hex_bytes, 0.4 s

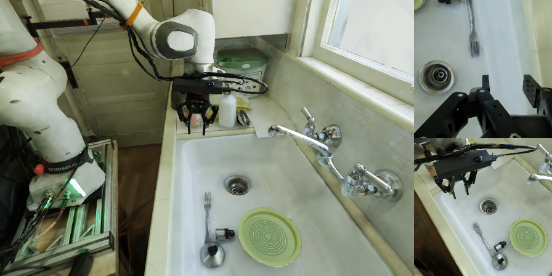R -52 388 583, -8 97 -22, -99 -7 9, 45. Camera 509, -3 58 81, 100 5 0

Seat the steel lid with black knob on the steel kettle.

95F75F9E38059C38347E1
